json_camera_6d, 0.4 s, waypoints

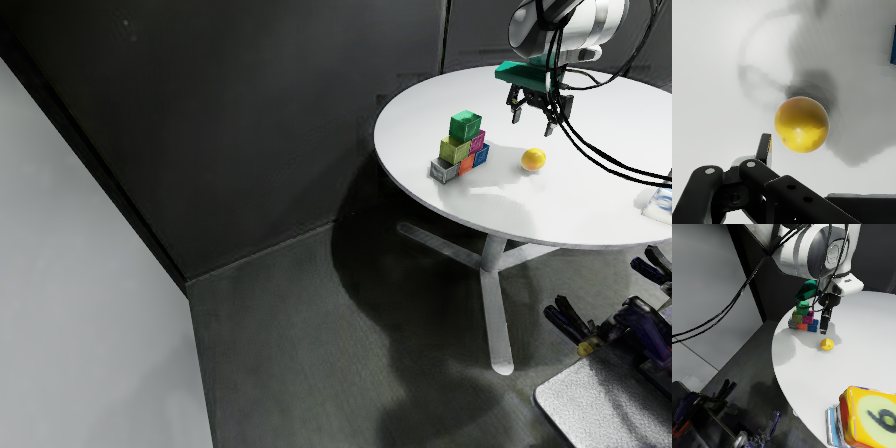R 493 -240 867, 14 72 68, -51 -54 67, 88. Camera 614, -11 -70 -70
{"arm": {"position": [0.493, -0.240, 0.867], "rotation": [-0.848, 0.444, -0.288, -0.509, -0.535, 0.674], "gripper": 0.088}}

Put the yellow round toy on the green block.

{"arm": {"position": [0.528, -0.200, 0.895], "rotation": [-0.846, 0.438, -0.304, -0.520, -0.557, 0.647], "gripper": 0.088}}
